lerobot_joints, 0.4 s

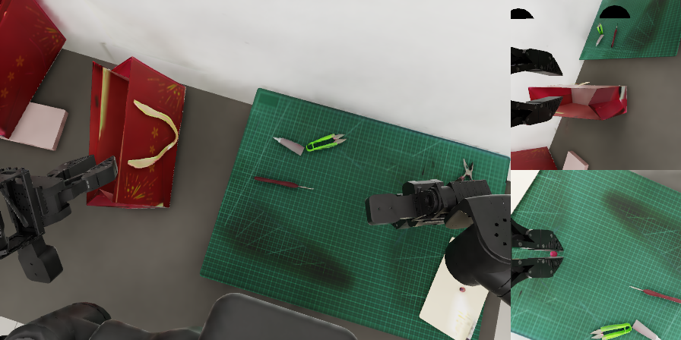R joints -62 -66 81 -130 6 42 75, 362 -206 54, -2 8 -100, 92 39 1, 11. L joints 78 44 97 -149 -32 -50 -44, 253 348 236, 63 -17 -76, -15 93 -33, 40. Camera 154 35 1016, 21 7 -98, 30 -95 0
{"right_j1.pos": -62.4, "right_j2.pos": -66.0, "right_j3.pos": 81.5, "right_j4.pos": -129.5, "right_j5.pos": 5.9, "right_j6.pos": 41.7, "right_j7.pos": 75.1, "right_grip.pos": 10, "left_j1.pos": 77.5, "left_j2.pos": 43.5, "left_j3.pos": 96.5, "left_j4.pos": -149.4, "left_j5.pos": -31.8, "left_j6.pos": -50.0, "left_j7.pos": -44.3, "left_grip.pos": 37}

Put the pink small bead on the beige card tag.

{"right_j1.pos": -61.3, "right_j2.pos": -75.4, "right_j3.pos": 81.7, "right_j4.pos": -131.2, "right_j5.pos": 5.9, "right_j6.pos": 33.9, "right_j7.pos": 73.5, "right_grip.pos": 0, "left_j1.pos": 77.5, "left_j2.pos": 43.5, "left_j3.pos": 96.5, "left_j4.pos": -149.4, "left_j5.pos": -31.8, "left_j6.pos": -50.0, "left_j7.pos": -44.3, "left_grip.pos": 37}
